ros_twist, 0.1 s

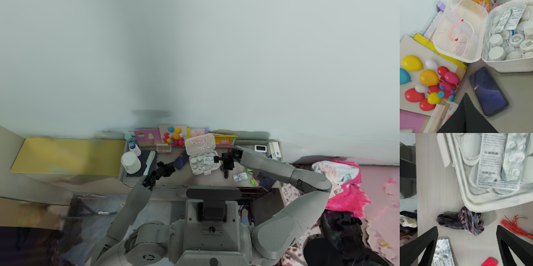R 462 -122 131, -2 27 -96, 100 6 0, 69. L 436 226 208, 70 -55 -47, -71 -44 -55, 0. Camera 38 44 1426, 46 1 -89, 3 -100 1

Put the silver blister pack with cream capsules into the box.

right_twist: {linear: {x: -0.015, y: -0.118, z: -0.010}, angular: {x: 0.06, y: -0.12, z: 0.12}}
right_gripper: {position: 0.069}
left_twist: {linear: {x: 0.000, y: 0.000, z: 0.000}, angular: {x: 0.00, y: 0.00, z: 0.00}}
left_gripper: {position: 0.000}
